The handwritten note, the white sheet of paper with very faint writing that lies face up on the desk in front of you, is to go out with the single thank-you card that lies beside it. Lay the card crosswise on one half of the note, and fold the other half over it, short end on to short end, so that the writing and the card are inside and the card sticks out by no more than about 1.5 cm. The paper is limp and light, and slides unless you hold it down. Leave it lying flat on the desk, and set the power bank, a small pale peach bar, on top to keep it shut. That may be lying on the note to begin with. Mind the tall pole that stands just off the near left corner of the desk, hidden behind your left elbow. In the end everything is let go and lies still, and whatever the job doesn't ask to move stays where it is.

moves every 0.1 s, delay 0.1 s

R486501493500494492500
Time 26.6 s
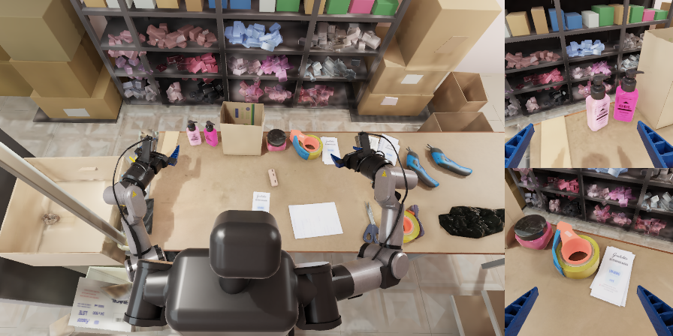C562 R597748403469559574593503536101e606730292 L420743409529524593595501470101e412765295

R472502486499489484500
R462504482498484479500
R460505481498482478500
R458506479498479476500e508480496
R456507478498478475500e509474500
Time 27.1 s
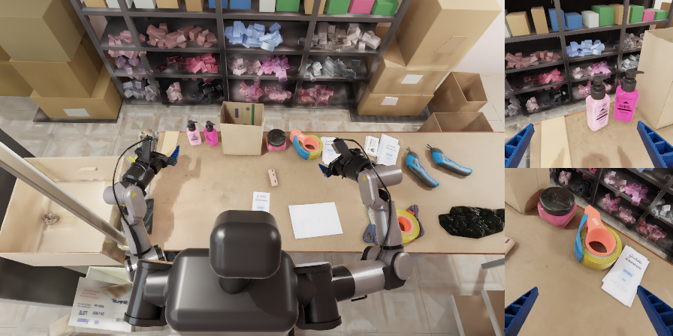C562 R581750396472569566578477558101e608727291 L420743409529524593595501470101e412765295

R455509478498475475495
R454510478497473475495
R454511479497471475500
R454511480497469476500e494476526
R455514480496468477500e491478529
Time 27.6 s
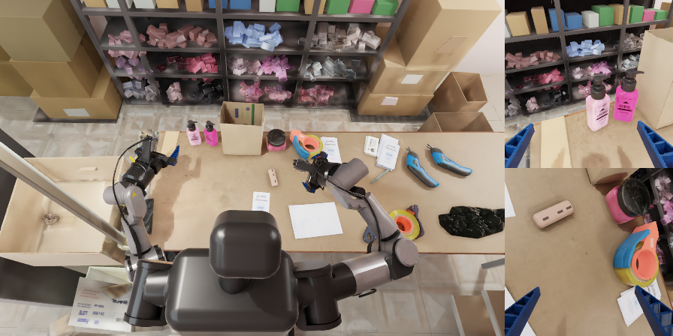C562 R558756383478583551526455585096e608718297 L420743409529524593595501470101e412765295

R458515480495467477500
R457517482494466480500
R457518483494465482500
R461521484493465484495e477489532
R464522484493465485495e476484530
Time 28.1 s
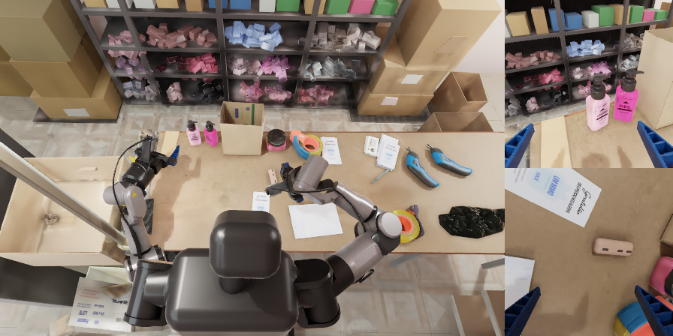C562 R538766372487594531455467583095e598714314 L420743409529524593595501470101e412765295

R469523487493466487500
R470524487492466488500
R474526487491468490500e472495523
R476525489491469492500
R480524491492472494500
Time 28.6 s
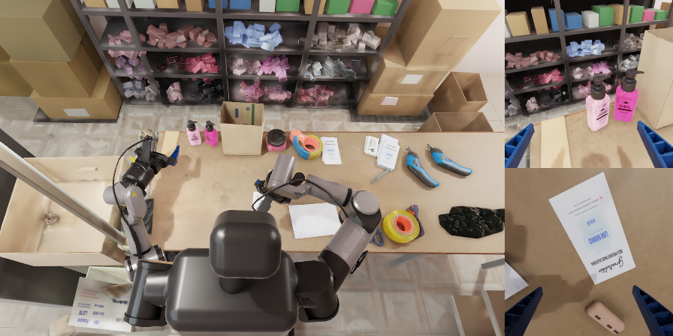C562 R523779364495599511409491541092e585711326 L420743409529524593595501470101e412765295

R481525491492473495500
R485524492494482496500e479496512
R486522493496491498500e483492510
R494511498499495499500
R498503499
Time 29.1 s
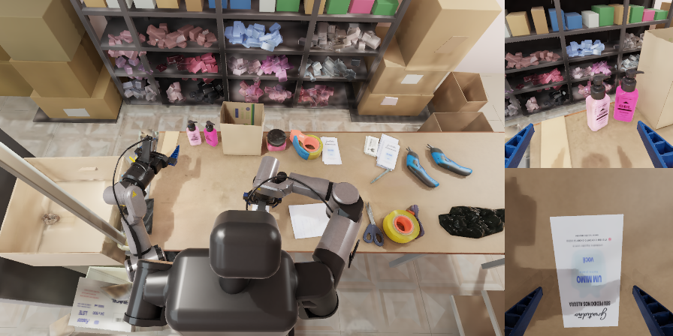C562 R515791360500600500400500509092e574712332 L420743409529524593595501470101e412765295

hold
hold
R500506500
R500512500500501500500
R501510499
R500504499e498494502
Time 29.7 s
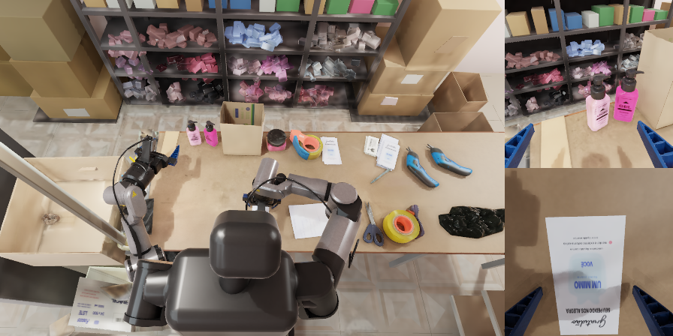C562 R515794360500600500400500509092e574712332 L420743409529524593595501470101e412765295

Re498493502
R502499502
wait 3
R501502500
R500502500
R500503499e497492502
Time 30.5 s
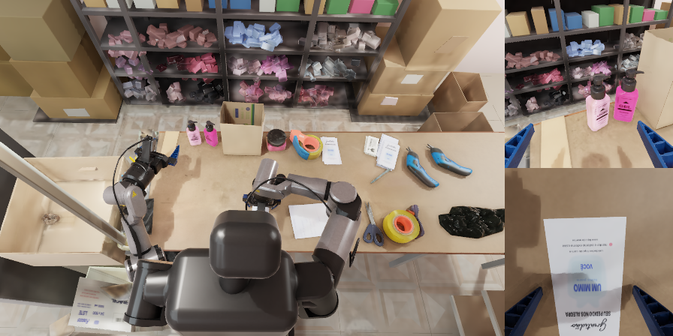C562 R515794360500600500400500509092e573711333 L420743409529524593595501470101e412765295

R500504499e497492502
R501503501
R500503500
R499504500
R499504500
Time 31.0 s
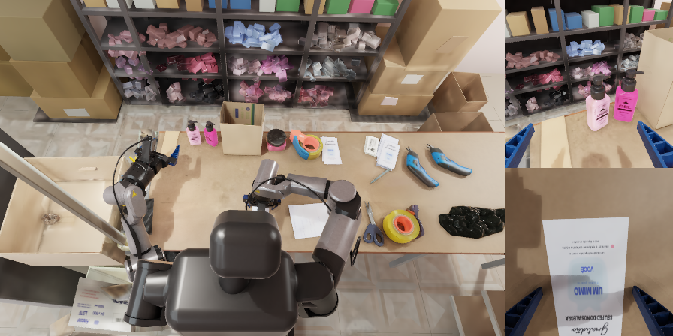C562 R515796360500600500400500510092e573709333 L420743409529524593595501470101e412765295

R499503500
R499501499
R499499499
R499499499500499499500
R499500499
R499502499500500499477
R499504500500500500477e497494502
R500503499500499500488e498494501
R502503499
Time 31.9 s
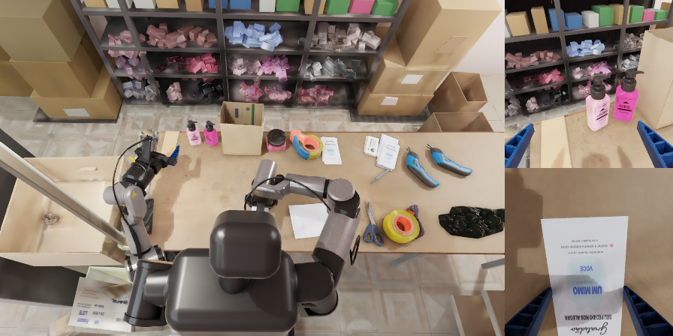C562 R514796361500600500400500510072e572708333 L420743409529524593595501470101e412765295

R502503498
R502503498
R502503498
R502503498499500498500
R502502498
R502502498e497494501
R502502498e498494501
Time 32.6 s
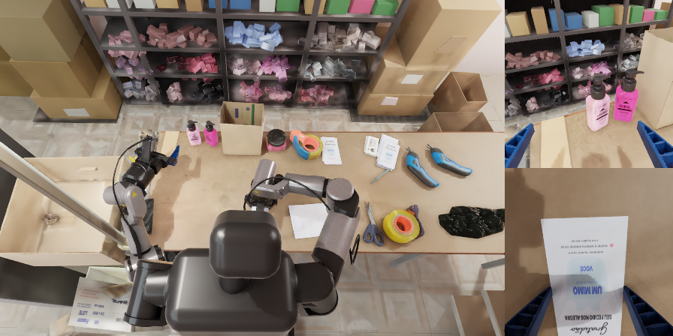C562 R514796361501600500400501509072e571707334 L420743409529524593595501470101e412765295

R502502498
R502502498
R502502498
R500500500
hold
hold
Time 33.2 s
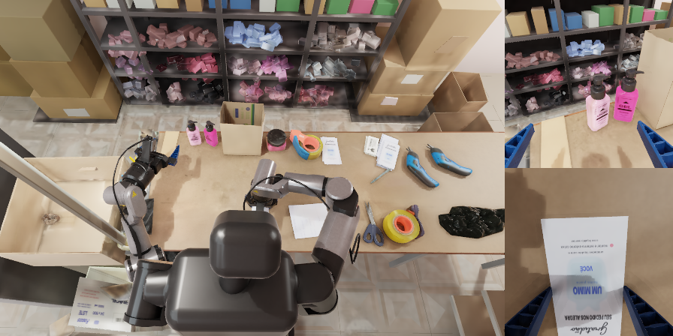C562 R515795361502600500400502510072e571706334 L420743409529524593595501470101e412765295

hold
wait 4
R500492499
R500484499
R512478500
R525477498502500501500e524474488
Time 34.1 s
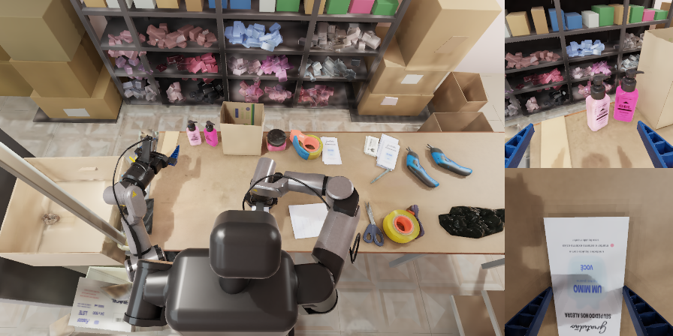C562 R515792360502600499400502509071e572703333 L420743409529524593595501470101e412765295

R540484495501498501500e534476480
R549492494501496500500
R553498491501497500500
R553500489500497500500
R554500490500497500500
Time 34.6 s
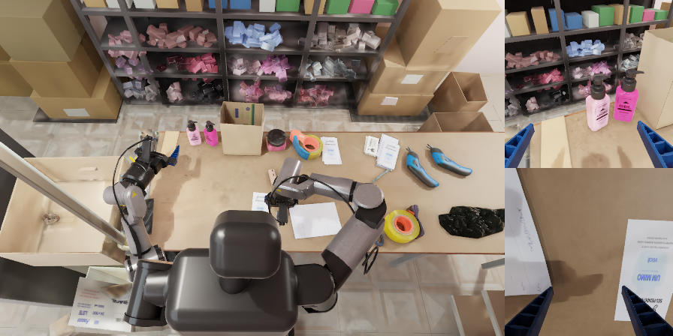C562 R536787357501600500400501502070e589695323 L420743409529524593595501470101e412765295

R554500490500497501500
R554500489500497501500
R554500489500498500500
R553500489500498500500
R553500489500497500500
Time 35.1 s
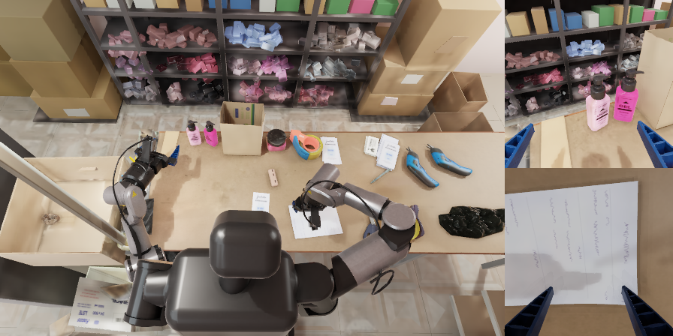C562 R563786352500600500400500493070e604692306 L420743409529524593595501470101e412765295

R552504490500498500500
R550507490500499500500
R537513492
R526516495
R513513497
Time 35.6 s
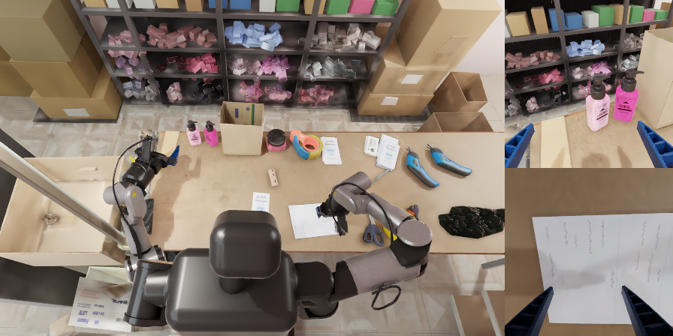C562 R585790349500600500401500489070e610690294 L420743409529524593595501470101e412765295

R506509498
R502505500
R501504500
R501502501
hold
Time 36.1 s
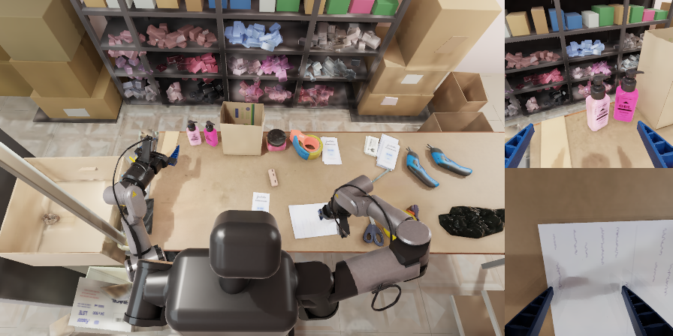C562 R587794348500600500401500489070e610691294 L420743409529524593595501470101e412765295

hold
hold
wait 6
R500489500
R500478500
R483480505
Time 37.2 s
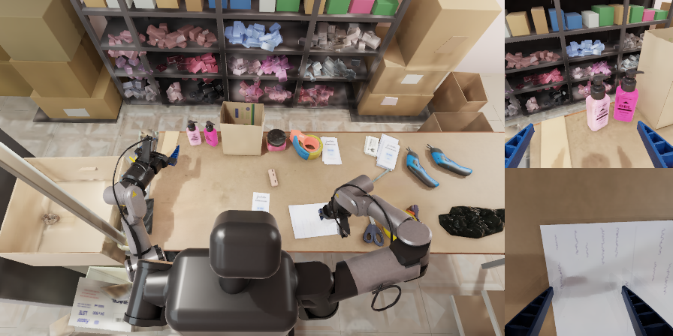C562 R588792348500600499401500490070e610691294 L420743409529524593595501470101e412765295

R466490508501501500500
R450497509501501500500
R445498509500502500500
R442498510500502500507
R444498511500502500507
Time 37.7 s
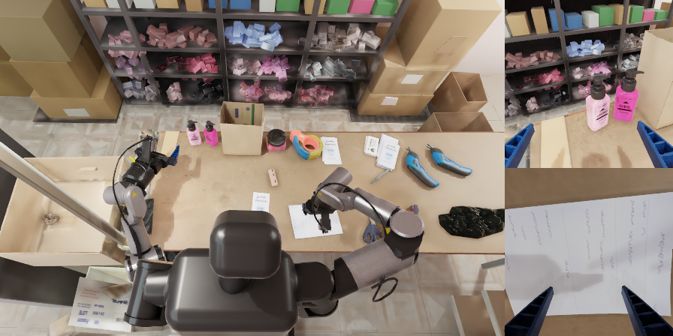C562 R568788351501600500400501496071e605692303 L420743409529524593595501470101e412765295

R443499510500502500507
R444499510500503500500e474513536
R444499510500503500505e470512535
R443500510500503501500
R444499510501502500506
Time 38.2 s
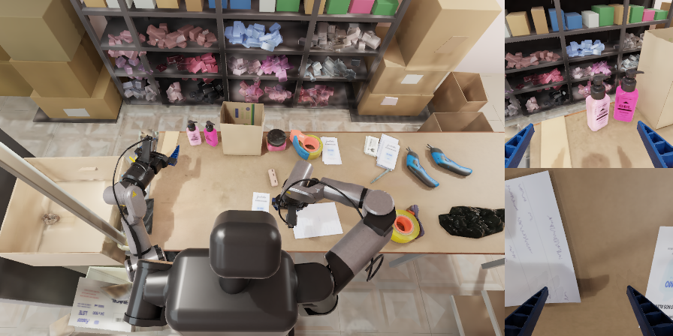C562 R539788355501600500400501505081e592697321 L420743409529524593595501470101e412765295

R445499510501503500500
R455507508
R465514507500501500500
R479516503e476502512
R487515501e483499508
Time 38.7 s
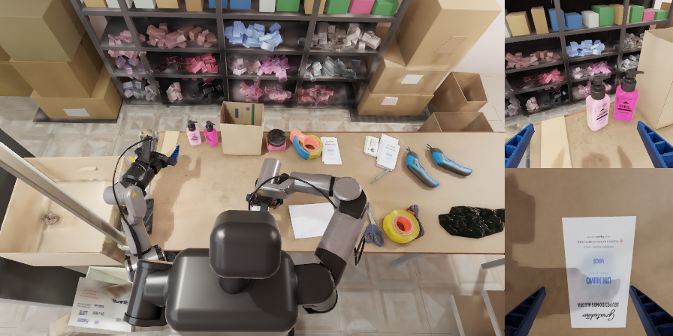C562 R516792359500600501400500509086e575701332 L420743409529524593595501470101e412765295

R497507501
R499502500
hold
hold
R500501501
R500503502500501499500
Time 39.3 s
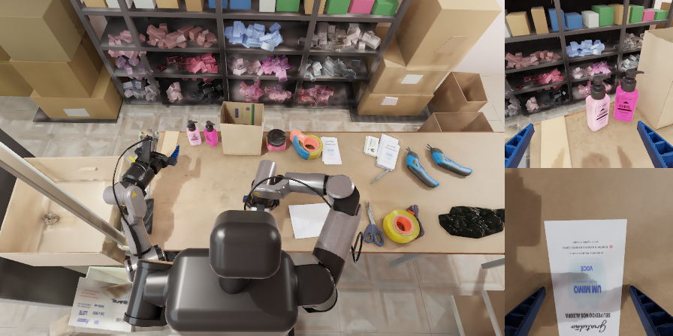C562 R514794359500600500400500510086e571701334 L420743409529524593595501470101e412765295

R500505501
R501505500
R501505499
R501504499
R501504499
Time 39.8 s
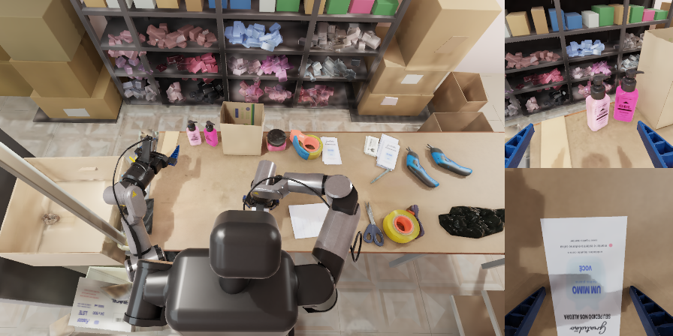C562 R514796360501600501401501510086e570702334 L420743409529524593595501470101e412765295

R501503499
R501502499
R501501498
R501500498
R501501498
R501501498
R501502498
R501502499
R501502499
R501503498
R501503498
R501503499
R501502499500500501500
R501502498
R502502498
R501502498
R501502498
R502502499
R502503498
R501503498
R501502498
R502502498
R502502498
R501502498
R501502498
R502502499
R502503499
R501503498
R501502498
R502502498
R502501498
R501501498
R501502499
R501503499
R501503499
R501503499
R501502499
R501501499
R501500499
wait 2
R501502499
R501503499
R501503499
R501503499
R501503499
R501502499
R501502499
R501501499499500499483
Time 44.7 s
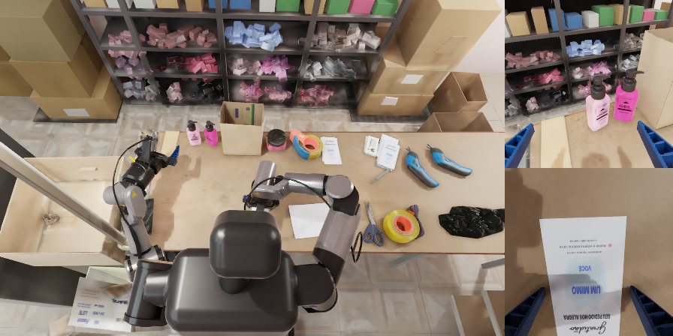C562 R514796360500600501401500510086e571702334 L420743409529524593595501470101e412765295

R501500499499500499483
R500500499500500500491
hold
hold
hold
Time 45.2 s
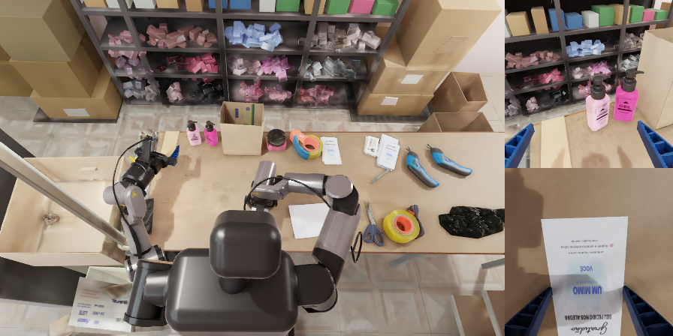C562 R514796359500600500401500510072e571702334 L420743409529524593595501470101e412765295

hold
R501502501
R501503501
R501504500
R501503500
R501501500
R501500500
hold
hold
R501503500
R501503500
R501502500
R501502500
R501506500
R501506500500500499500
R501504500
R501501500
R501499500
R501499500500500500500
R500501500
R500504500
R499503500
R500504500
R500504500
R500503500
R500503499
R500503499
R500503500
R500503500
R500502499
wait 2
R500502499
R500501499
R500499499
R500496499
R500493500
R499489501
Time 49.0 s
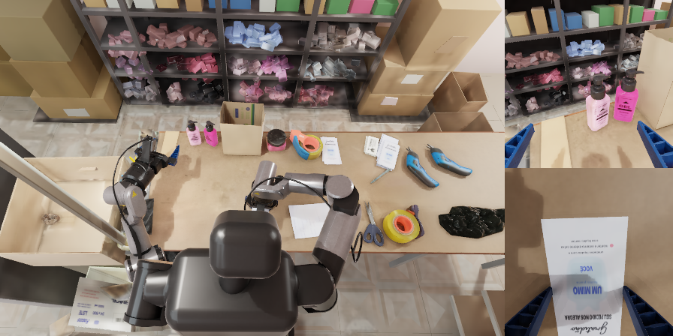C562 R515795359501600500401500511072e571701334 L420743409529524593595501470101e412765295

R498488502
R498492502
R499495501e499492500
R499497500e499493500
R499498502
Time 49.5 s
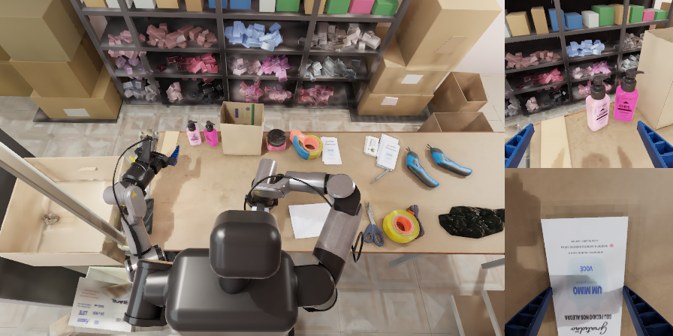C562 R515792359500600500401500511072e572699334 L420743409529524593595501470101e412765295

R499499501
R498498501
R499499501
R499499501
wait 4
R511490497
R523480495
R540484495500498500500
R548493493500496500500
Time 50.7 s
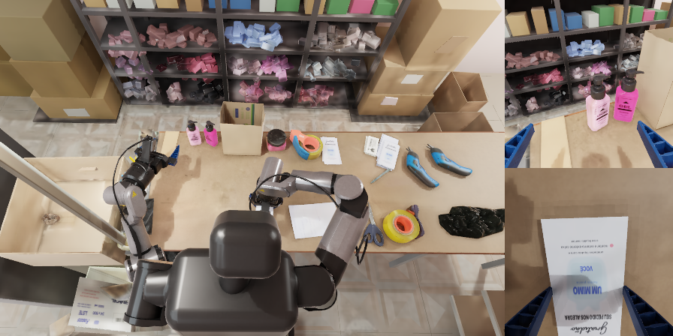C562 R521787358500600501400500509072e577696330 L420743409529524593595501470101e412765295

R553499489500496500500
R554501488500496500500
R555502489499497499500
R555502489499497499500
R554501488500497500500
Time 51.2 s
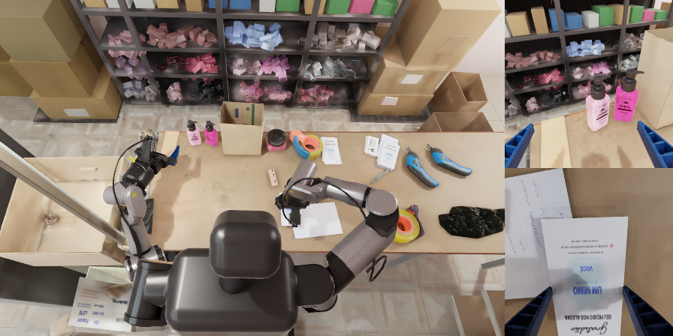C562 R547786355500600501400500499072e596692316 L420743409529524593595501470101e412765295

R554501488500497500500
R554501488499497500500
R554502488499497500500
R553505489499498499500
R550509489499499499500
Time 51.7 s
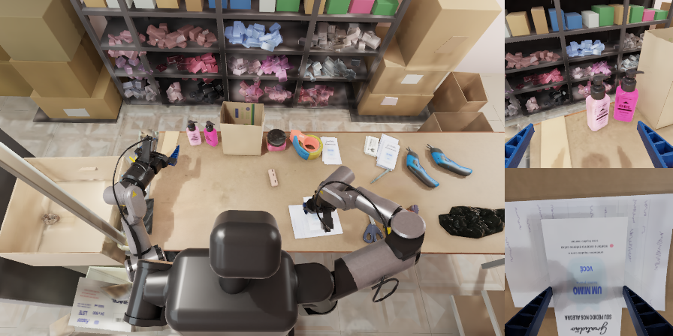C562 R574786351500600501401500490072e607689300 L420743409529524593595501470101e412765295

R537514491
R526518492
R513515495
R507510496
R502506498
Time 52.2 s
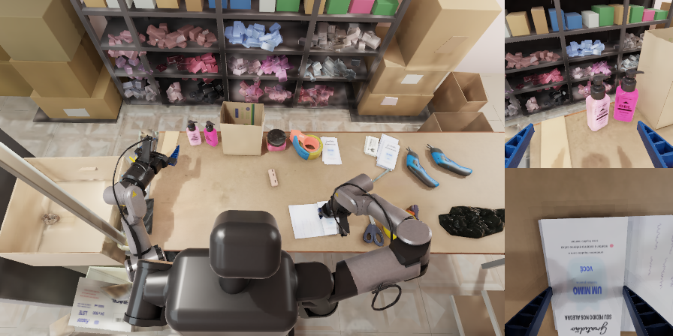C562 R587792349500600500401500490072e609690294 L420743409529524593595501470101e412765295

R501505498
R501503499
R501502499
R501502498
R501501498
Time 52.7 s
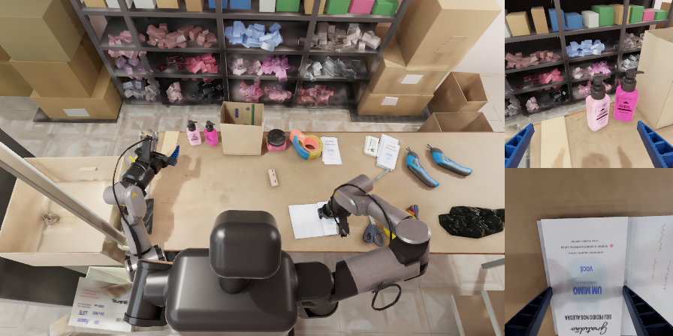C562 R587793349500600500401500490072e609690294 L420743409529524593595501470101e412765295

R501501498
hold
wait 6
R500500500500500500515
R500500500500500500515
R500499500500500500509
